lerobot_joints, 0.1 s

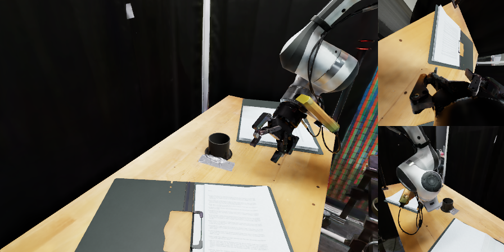R joints -10 16 14 -138 78 140 -24, 492 158 105, 17 69 -71, 61 49 62, 88. Camera 358 661 474, 55 -67 -50, -77 -63 -1
{"j1.pos": -9.8, "j2.pos": 15.8, "j3.pos": 14.4, "j4.pos": -138.2, "j5.pos": 77.9, "j6.pos": 139.5, "j7.pos": -24.3, "grip.pos": 100}

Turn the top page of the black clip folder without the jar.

{"j1.pos": -7.6, "j2.pos": 15.2, "j3.pos": 17.3, "j4.pos": -142.0, "j5.pos": 87.6, "j6.pos": 142.2, "j7.pos": -29.6, "grip.pos": 100}
